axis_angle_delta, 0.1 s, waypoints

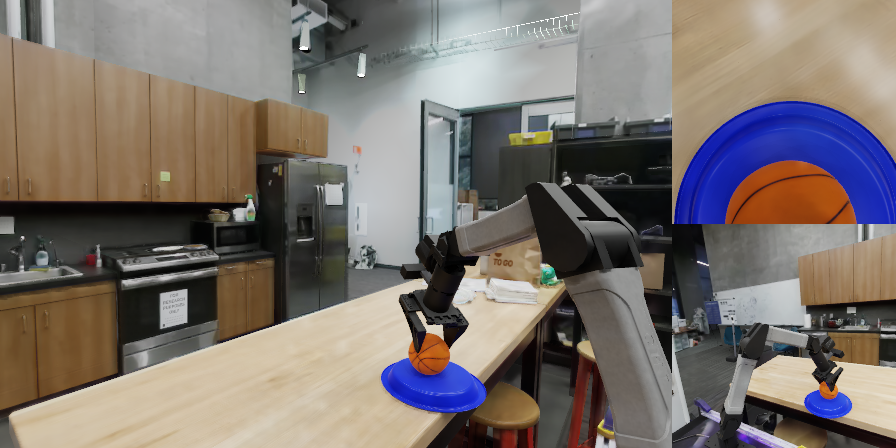R 379 -256 84, 40 -27 -88, -57 -82 0, 70. Camera 84 473 406, 61 -79 -7, -79 -62 2

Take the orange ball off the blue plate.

position: -0.1 0.1 0.7; rotation: 0.30 0.94 -0.16 0.6; gripper: 5.2
